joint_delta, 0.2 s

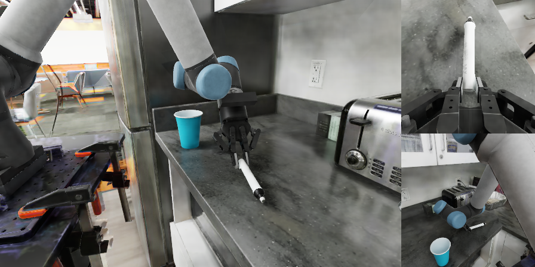R joints -171 -48 111 -147 -128 102, 530 67 40, 0 -62 -78, -100 0 0, 19. Camera 366 -441 308, 11 93 -34, 99 -13 -4

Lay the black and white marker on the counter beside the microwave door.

R500505499496500500481
